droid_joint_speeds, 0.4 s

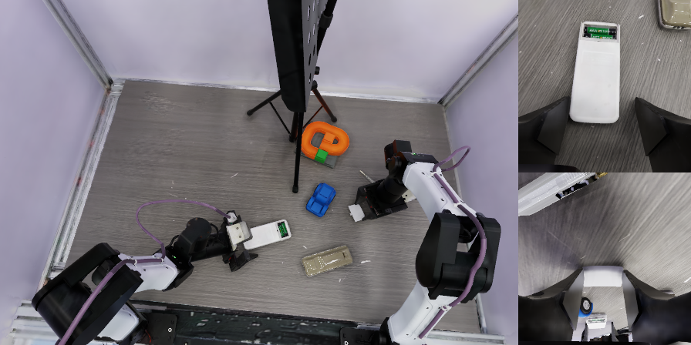R joints -2 117 82 -59 -1 66, 345 -280 16, -8 2 -100, -93 -37 6, 46. L joints -36 96 19 50 29 11, 231 37 21, 33 -85 -40, -92 -39 6, 79. Camera 61 6 892, 40 2 -92, 7 -100 1

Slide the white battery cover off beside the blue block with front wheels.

[-0.01, 0.02, -0.02, 0.04, -0.01, -0.01, 1.00, 0.00, -0.02, 0.01, -0.06, -0.01, 0.01, 0.09]
